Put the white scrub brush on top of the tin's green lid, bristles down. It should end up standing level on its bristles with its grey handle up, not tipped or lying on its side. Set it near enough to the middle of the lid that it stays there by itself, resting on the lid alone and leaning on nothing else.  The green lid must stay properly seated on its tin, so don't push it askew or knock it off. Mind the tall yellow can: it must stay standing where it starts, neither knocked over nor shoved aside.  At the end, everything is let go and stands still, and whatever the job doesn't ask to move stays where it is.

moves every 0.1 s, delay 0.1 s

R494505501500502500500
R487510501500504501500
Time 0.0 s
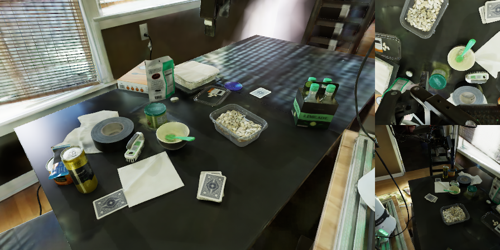C537 R513535378497597525458521412088e619449307

R468525503499513502490
R451538505499520503490
R437550509498529504484
R428558512498536505492
R426560514497540505486
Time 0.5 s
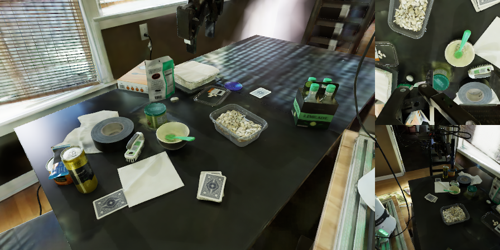C537 R502545378498597524440518422072e608448314

R427559514497542506493
R429557514497543506488
R431555513497544507493
R432556512497544507487
R433558511498543507492
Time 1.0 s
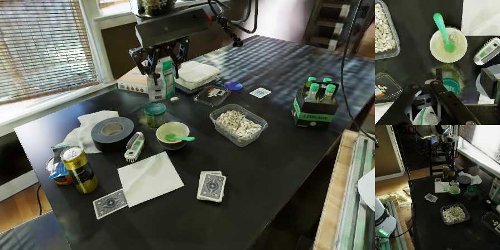C537 R479567380503598519408510463053e581453333

R432564510498543506488
R432570511498543506493
R437573511499537505495
R443574511500532504500
R455566510501522503500
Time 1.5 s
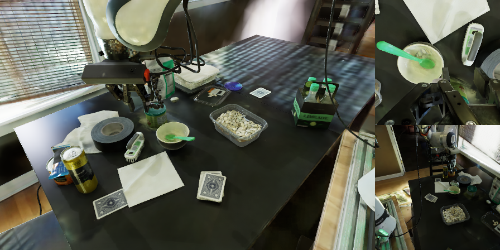C537 R459591381504599513401502514039e559469346

R465557509501513502500
R476540508502507501500
R484527508502504501500
R489513507502502500500
R492505505
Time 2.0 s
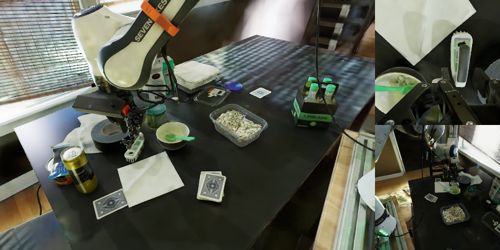C537 R450609382504599511404501528039e547483350

R494501504
R496500503
R498500503
R498501503
R499501503
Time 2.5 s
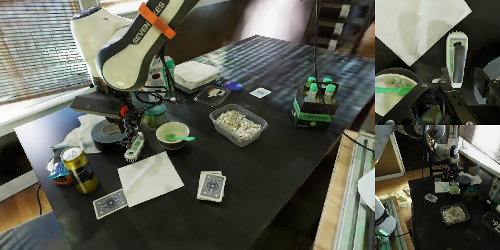C537 R448610383504599512404500528040e546485350

R500502502
hold
hold
hold
hold
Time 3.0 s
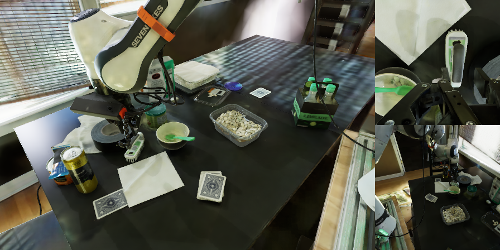C537 R448610384504599513404501529040e546486350

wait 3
R499508501
R497517504500501500500
R496530505
R494541505500502501500
R493538504
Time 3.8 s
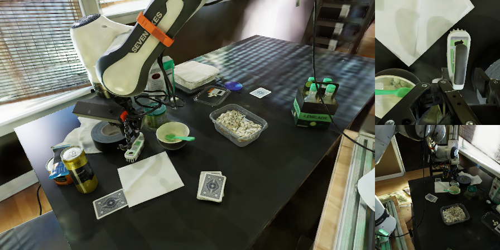C537 R449615385506599513405502530040e544488350

R492531502
R492518502
R492507502
R493501502501500503460
R494500501501499503460
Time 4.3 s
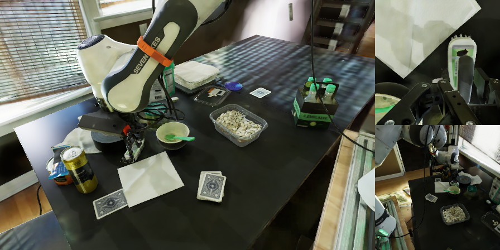C537 R448624385506599512405502531038e541494351

R496501500500499502464
R499501500500500501474
R500502500500500500480
R501502499500500500481
R501502499500500500481
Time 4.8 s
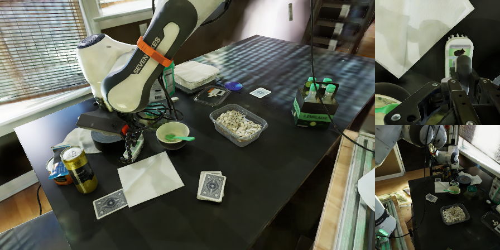C537 R447624385504599513405500531020e541494351

R501502499
R501496499
R501490499
R501474499
R501458499
R504435505
R510418510
R520422528498500498490
R528433545497499498490
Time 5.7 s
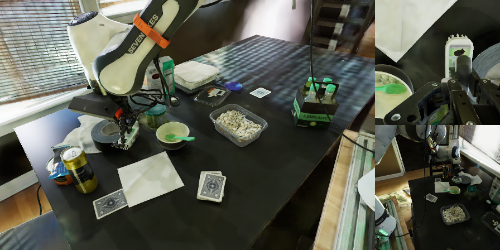C537 R444609390502599516405497532020e544489351

R534460558496498498490
R536482563495498497490
R532497558495498497490
R526504552495498498490
R517506542496498499490
